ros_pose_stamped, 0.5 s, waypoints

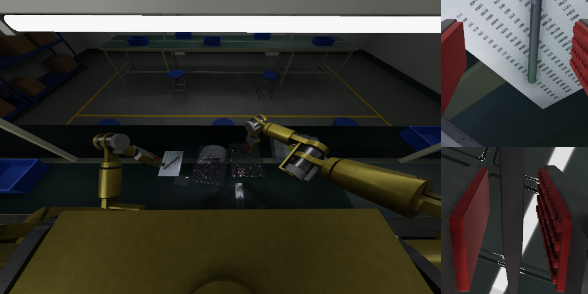R 585 -218 19, 6 2 -100, -93 -35 -6, 22. L 442 388 117, 23 -21 -95, 67 74 0, 48. Base. Camera 63 1 839, 57 -1 -82, -1 -100 0
right_pose: {position: {x: 0.5854, y: -0.2182, z: 0.0188}, orientation: {x: -0.822, y: 0.569, z: -0.018, w: 0.027}}
right_gripper: {position: 0.0217}
left_pose: {position: {x: 0.4424, y: 0.3885, z: 0.1166}, orientation: {x: 0.357, y: 0.920, z: -0.057, w: 0.149}}
left_gripper: {position: 0.0483}
base: {forward: 0.0000, left: 0.0000, turn_left: 0.000}

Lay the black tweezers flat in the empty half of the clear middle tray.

right_pose: {position: {x: 0.5852, y: -0.2157, z: 0.0204}, orientation: {x: -0.824, y: 0.566, z: -0.017, w: 0.028}}
right_gripper: {position: 0.0251}
left_pose: {position: {x: 0.4424, y: 0.3886, z: 0.1165}, orientation: {x: 0.357, y: 0.920, z: -0.057, w: 0.150}}
left_gripper: {position: 0.0500}
